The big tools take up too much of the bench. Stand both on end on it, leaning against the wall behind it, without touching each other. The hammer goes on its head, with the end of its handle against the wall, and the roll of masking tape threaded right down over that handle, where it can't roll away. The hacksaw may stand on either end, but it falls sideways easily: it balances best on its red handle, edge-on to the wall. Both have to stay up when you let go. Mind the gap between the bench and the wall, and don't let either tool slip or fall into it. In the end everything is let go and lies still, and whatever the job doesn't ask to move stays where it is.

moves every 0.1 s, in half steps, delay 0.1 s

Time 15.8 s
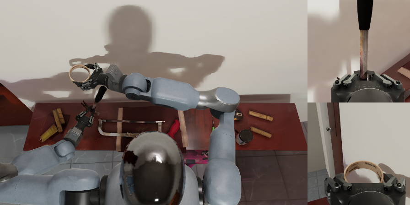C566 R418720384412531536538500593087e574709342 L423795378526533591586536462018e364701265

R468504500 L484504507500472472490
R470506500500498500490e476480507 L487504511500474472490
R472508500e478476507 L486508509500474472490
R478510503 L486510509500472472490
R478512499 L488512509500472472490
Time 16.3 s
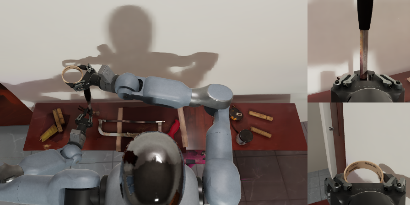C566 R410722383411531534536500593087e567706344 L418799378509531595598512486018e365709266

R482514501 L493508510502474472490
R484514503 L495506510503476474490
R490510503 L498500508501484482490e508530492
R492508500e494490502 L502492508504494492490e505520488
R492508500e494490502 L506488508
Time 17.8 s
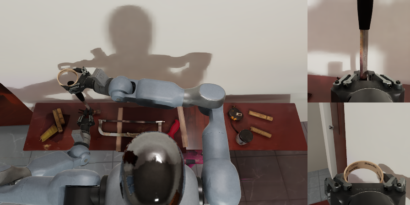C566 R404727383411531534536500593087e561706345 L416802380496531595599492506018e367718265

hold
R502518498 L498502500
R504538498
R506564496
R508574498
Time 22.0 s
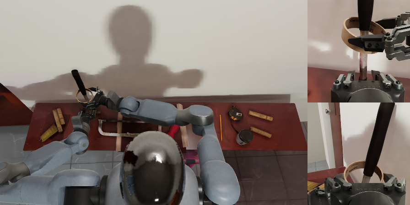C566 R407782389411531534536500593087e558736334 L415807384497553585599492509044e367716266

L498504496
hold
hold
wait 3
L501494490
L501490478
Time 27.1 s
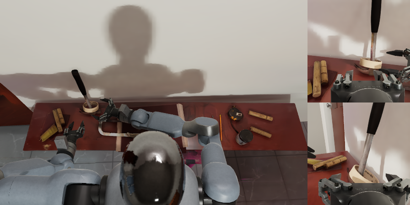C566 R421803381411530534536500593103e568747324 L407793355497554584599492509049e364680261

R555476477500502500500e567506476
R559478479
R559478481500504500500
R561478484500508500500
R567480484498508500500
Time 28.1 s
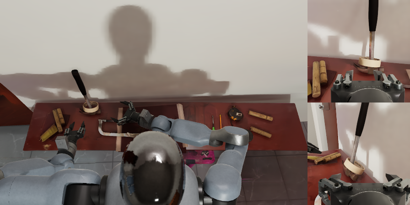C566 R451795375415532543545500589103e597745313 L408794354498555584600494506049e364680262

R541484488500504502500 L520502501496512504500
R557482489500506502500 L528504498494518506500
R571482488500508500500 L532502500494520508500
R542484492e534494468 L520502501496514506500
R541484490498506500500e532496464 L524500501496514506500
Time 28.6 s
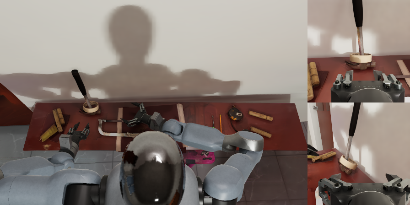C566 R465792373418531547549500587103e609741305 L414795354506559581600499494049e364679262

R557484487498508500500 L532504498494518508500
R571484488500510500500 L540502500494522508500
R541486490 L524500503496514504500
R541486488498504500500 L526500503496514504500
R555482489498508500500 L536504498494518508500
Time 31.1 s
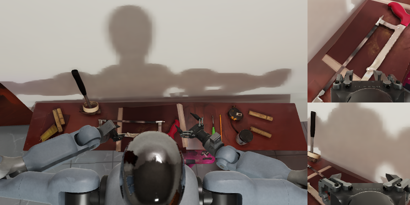C566 R541776356442534574579500562103e642693260 L465804346535586537556513418049e367709274

R561492476498512498500 L543502508495524512500e527444629
R563490478498512500500 L541504508495526514500e537440628
R565492474498512500500 L539502512495526514500
R565494476498510498500 L535504508495522510500
R563494476498510498500 L534504506495522510500
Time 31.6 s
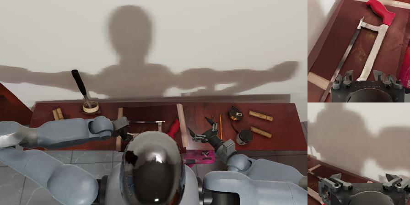C566 R558773350450535579585500553103e642678254 L477805345534591523536510407049e375697302

R567492476498512500500e488442499 L534508502493522510500e561452591
R565494478498512500500e488448501 L534506506497522510500
R567494478498512498500 L529506508497522512500
R567492478498512498500 L528506502493522510500e566460566
R561496478498510498500 L525504509494520508500
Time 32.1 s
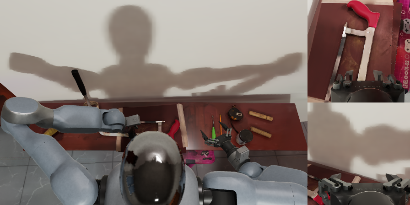C566 R574770345458535584590500544103e639665252 L487807343529595510516506401049e388688321

R537498486498506498500 L511502511498512506500
R533500488498506498500e495488476 L508502508498508506500e544462532
R531496490500506500500e494492470 L506502506498510506500e552452535
R534494494500508500500 L507500510500512506500
R528494494 L502502508500508506500
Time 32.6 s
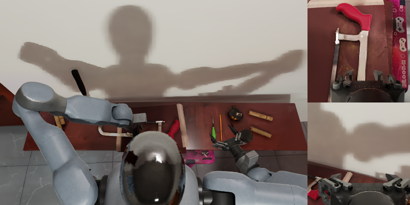C566 R584770341464537586592500539103e637660249 L490808343525597503504502400049e401679331

R522496495 L504500506498506504500e541464520
R518498495500504500500e496500472 L502500506498506502500e547454519
R516496497e496504466 L501498512
R512496499 L500500508500504504500
R514496499500504498500 L502500506e543466514
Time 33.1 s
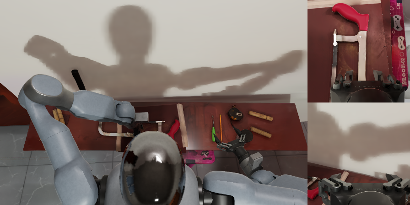C566 R588769340466537586593501537103e635659244 L491808343523597500499500400049e409672335

R516498497 L502500508500504502500e551456513
R510498497e496506468 L499500510
R504500500e498510470 L498500508
R504496504 L498500504e514488503
L500500504e514488503
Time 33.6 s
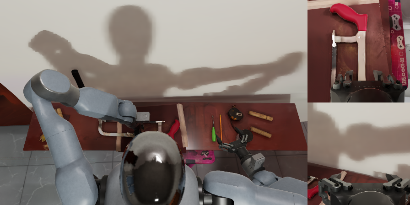C566 R591768340467537587593500536103e635659240 L492808343522597499497499400049e415667337

L498498506
L500498504
hold
hold
hold
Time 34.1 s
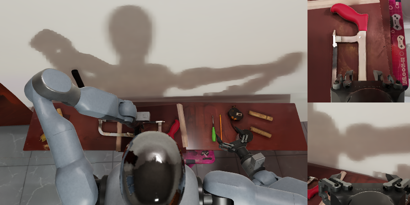C566 R591768340467537587594500535103e635659240 L492808344522598499497500400049e417666337

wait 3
L504520500
L508536500
L506540496e535516518
L504522500e535496512
L502516502
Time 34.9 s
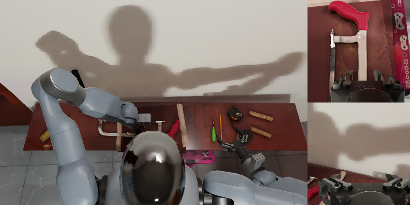C566 R591768340467537587594500535103e635659239 L493814343522597499497500400049e421669339

L502518504
L502520498
L502516498
L502514500e518504507
L502514500e518504507
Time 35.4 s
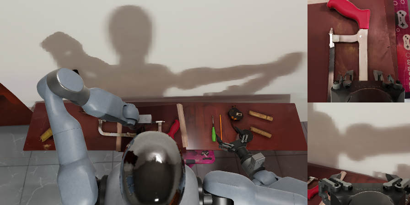C566 R591768340467537587594500535103e635659239 L494818344522597499497500400049e424671341

L502514500
L502514500
L502510496
L500504498
hold
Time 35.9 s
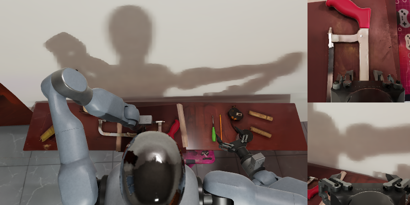C566 R591768340467537587594500535103e635659239 L495820344522598500497500400050e426672342

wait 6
L500502498500500500460
L500504498500500500460
L498504498500500502460
L498500498500500502479
L498498498500502500480
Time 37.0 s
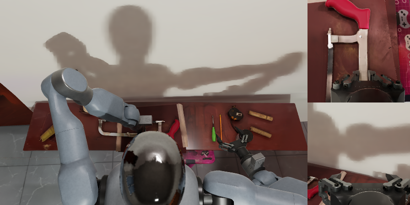C566 R591768340467537587594500535103e635659239 L495820344522598500497500400022e427672342

L498498498500500500480
hold
hold
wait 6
L518474491504504496490
L533448480510508491490
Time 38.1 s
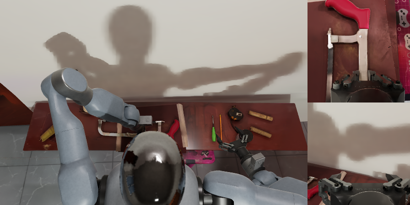C566 R591768340467537587594500535103e635659239 L495819343522598500497501400022e426671342

L545424475517516485490
L544418471523520481490
L541422474527522476490
L536428472527522476490
L527442476525520479490
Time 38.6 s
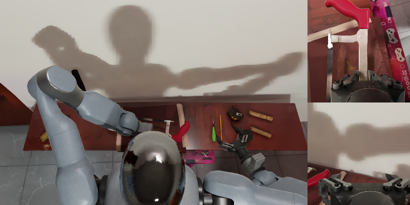C566 R591768340467537587594500535103e635659239 L504801339538592514484522404022e420662337

L525452481527518480490e457504482
L519464485529516480490e461518488
L519470483527518478490
L517478483527518480490
L514482491529514482490
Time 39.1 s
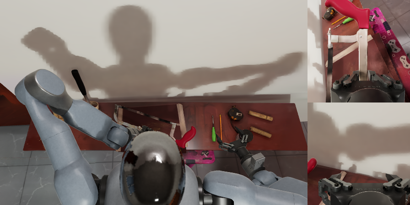C566 R591768340467537587594500535103e635659239 L510790337557577529475550417022e412663334

L514486491529514482490
L514490493531514482490e486552509
L512494497533514484490e489560511
L512496499531512484490
L514496505533512486490
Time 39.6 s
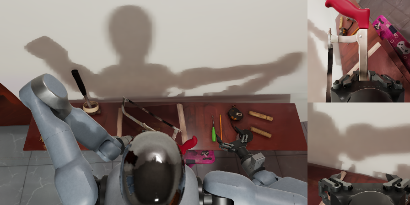C566 R591768340467537587594500535103e635659239 L514787336572556540475575439022e410674336

L516496507535512486490
L520498507535512488490
L523498509535510490490
L527498510537512490490
L529496514537512490490
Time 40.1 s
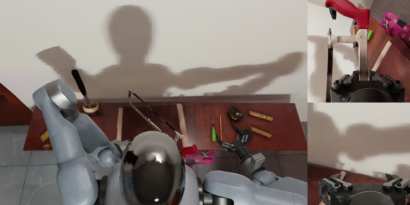C566 R591768340467537587594500535103e635659239 L519785337582534547479593468022e414689340

L533496520538512494490
L537494522540512496490
L541490524540512496490
L544492526540512496490
L548490527540514498490
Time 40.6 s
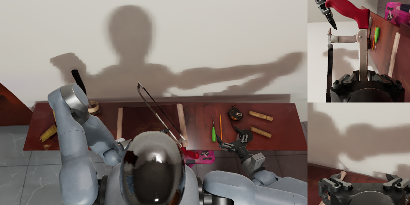C566 R591768340467537587594500535103e635659239 L527784342587515546481598503022e421699342

L548492529538518500490e524514505
L529492518524508501490e440536473
L528496526524504503490
L532496536532504504490e429566452
L549486545538512504490e491532488
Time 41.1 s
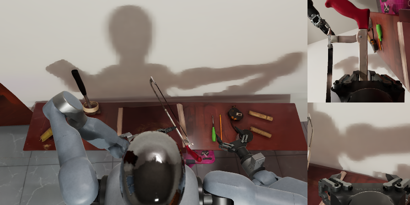C566 R591768340467537587594500535103e635659239 L537783347592506538481593532022e414709338

L547490545536514506490
L551492545539516510490
L553490547539516510490e533494516
L547492555537518512490e521498509
L542494566533516512490
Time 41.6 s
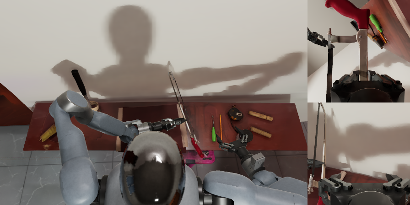C566 R591768340467537587594500535103e635659239 L549782357597503526481576562022e419710339

L540490572533516512490
L536490572531518512490e527492510
L523492557523514509490e506508500
L516492565518510507490
L515498559519514509490
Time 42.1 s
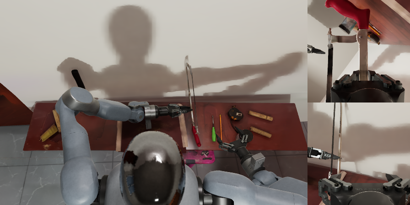C566 R591768340467537587594500535103e635659239 L557781371599508512485558580022e425708342

L519492559520512507490
L513492543514506503490e510510501
L508494532510506503490e502514498
L506496532508506504490
L504494534508508504490
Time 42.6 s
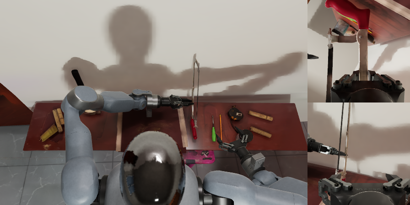C566 R591768340467537587594500535103e635659239 L560782380599514504490547588022e429709343

L507492526508508504490
L505492524508504502490
L505494518506504502490e504510498
L505496514504504502490e502512498
L505494518504502500490
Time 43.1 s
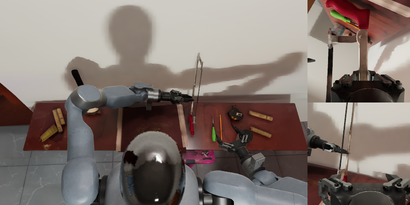C566 R591768340467537587594500535103e635659239 L561781385599517500493542590022e432709344

L503496518506502502490
L507494510
L506494506
L504494504
L504494502
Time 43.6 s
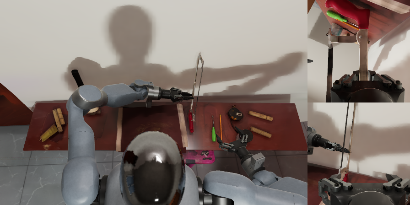C566 R591768340467537587594500535103e635659239 L561781388598518499494540592022e433709344

L504494500
L504494500
L504494500
L504494500
L504496500
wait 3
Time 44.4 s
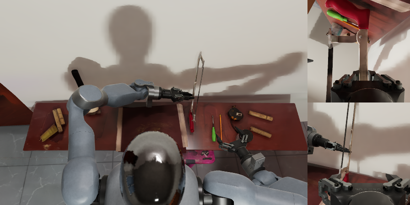C566 R591768340467537587594500535103e635659239 L561781388598518499494540592022e434709344

hold
L500504502
L498510504
L498514504
L498514504
L500514502
L500514502e498524494
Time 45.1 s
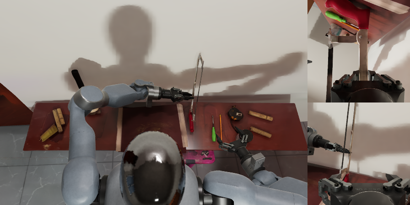C566 R591768340467537587594500535103e635659239 L561783389598517499494539592022e435711344

L500516500e496526492
L496518502
L492522502
L492524500
L494522500
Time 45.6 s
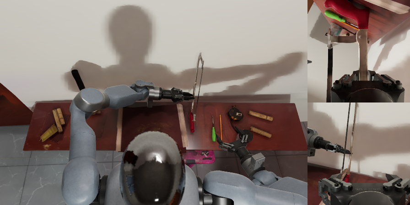C566 R591768340467537587594500535103e635659239 L562783389599516499495539592022e435715343

L500500500500500500490
hold
L498504500
L498504500
L498504500500500500530
L498504500500500500530
L498506500500500502525
L498510498498500502508
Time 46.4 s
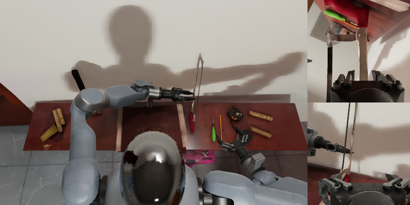C566 R591768340467537587594500535103e635659239 L562782389599515499496539592045e435715343

L498508496
L498504498
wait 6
L488498499
L474496499
L454484497502498500500
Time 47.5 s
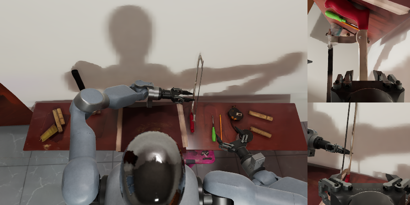C566 R591768340467537587594500535103e635659239 L561783389599515498495540592049e433714342

L441472489502494500500
L442450469500488500500e401456480
L451432447500484500500e390446468
L462414432500484496500
L464412428500484496500
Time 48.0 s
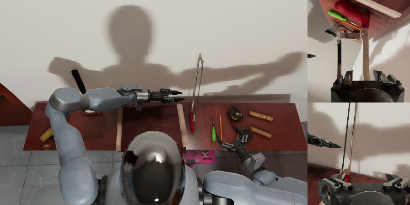C566 R591768340467537587594500535103e635659239 L545774385598517511484538591049e414706338

L481448449498492498500
L500478470
L504496494
hold
hold
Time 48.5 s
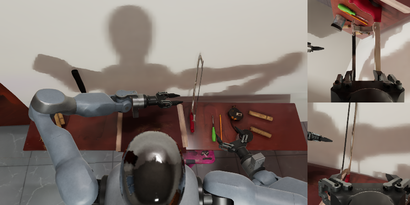C566 R591768340467537587594500535103e635659239 L542765377598516516479539590049e403699333

hold
hold
hold
hold
hold
